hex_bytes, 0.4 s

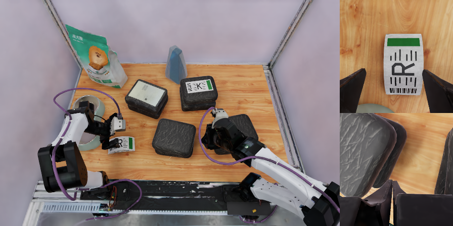R 135 826 353, -42 68 60, 91 34 25, 0. L -249 866 387, 67 73 11, 11 5 -99, 84. Camera 947, -1 86 51, 100 1 0

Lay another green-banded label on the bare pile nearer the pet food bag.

7FA7F87FD800800800FFF7FF8058047F77FF7FC001
